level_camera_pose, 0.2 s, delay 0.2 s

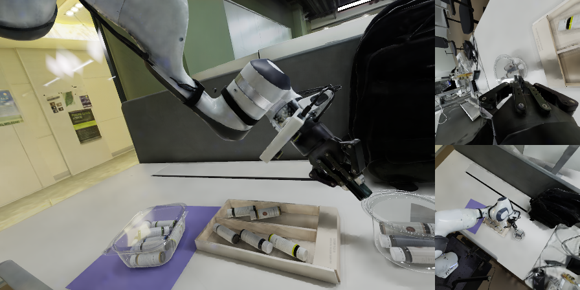R 226 243 367, 37 74 -56, -43 67 61, 4. Camera 341, -6 24 97, 97 22 0
R557561342537574444457567561004

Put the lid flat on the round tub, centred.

R559562342540574445457568560000
